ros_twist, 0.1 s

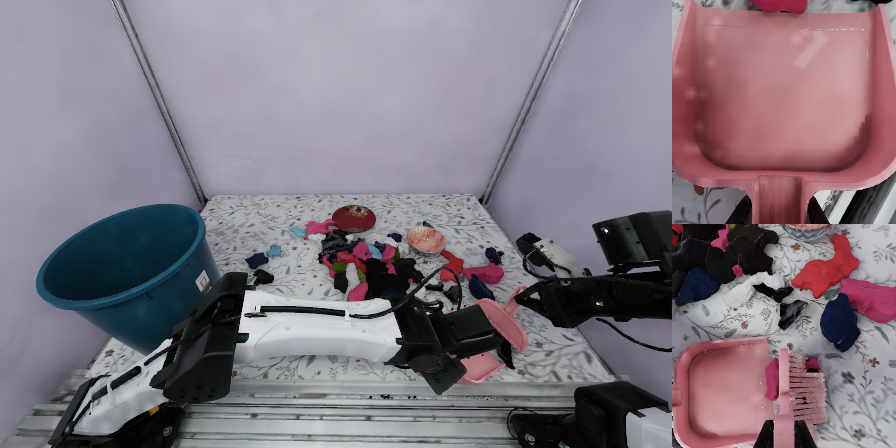R 179 -337 170, 50 27 -82, 40 -91 -5, 7. L 116 -183 45, 23 -40 -89, -87 -50 -1, 26. Camera -92 8 579, 77 2 -64, 2 -100 -1

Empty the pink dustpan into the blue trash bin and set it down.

right_twist: {linear: {x: -0.045, y: 0.076, z: 0.007}, angular: {x: -0.02, y: 0.00, z: 0.23}}
right_gripper: {position: 0.000}
left_twist: {linear: {x: 0.000, y: 0.000, z: 0.000}, angular: {x: 0.03, y: 0.02, z: 0.00}}
left_gripper: {position: 0.000}
